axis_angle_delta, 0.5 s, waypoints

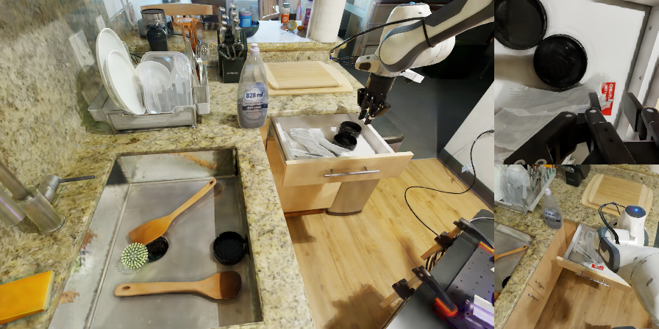R 599 -167 48, 0 0 -100, -95 32 0, 31. Camera 263 614 504, 58 -44 -68, -59 -80 2

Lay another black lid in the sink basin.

position: 1.4 -1.7 -5.0; rotation: 0.86 -0.45 -0.24 0.5; gripper: 3.1
